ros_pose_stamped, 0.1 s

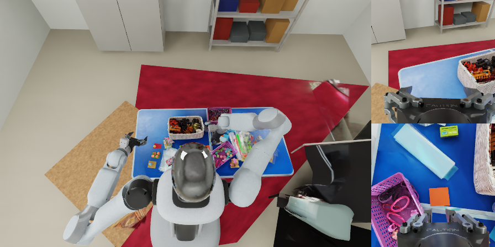R 411 -184 104, -10 16 -98, 99 15 -7, 28. L 417 316 242, 77 -24 -59, -30 -95 -1, 101. Camera -117 35 1432, 46 -2 -89, 0 -100 2
right_pose: {position: {x: 0.4113, y: -0.1839, z: 0.1045}, orientation: {x: -0.650, y: -0.754, z: -0.027, w: 0.089}}
right_gripper: {position: 0.0278}
left_pose: {position: {x: 0.4168, y: 0.3165, z: 0.2423}, orientation: {x: 0.881, y: -0.137, z: 0.449, w: 0.066}}
left_gripper: {position: 0.1010}

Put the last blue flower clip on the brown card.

right_pose: {position: {x: 0.4142, y: -0.2184, z: 0.1053}, orientation: {x: -0.632, y: -0.770, z: -0.012, w: 0.086}}
right_gripper: {position: 0.0269}
